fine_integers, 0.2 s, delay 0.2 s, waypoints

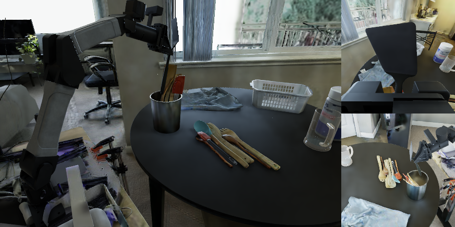R 581 95 339, 93 -15 -32, -14 -99 7, 15. Camera 4 -559 498, 59 67 -45, 74 -67 -1
58063,9461,33919,24478,-1139,17398,1470

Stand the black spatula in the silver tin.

59130,10491,35728,23849,-1082,18373,0
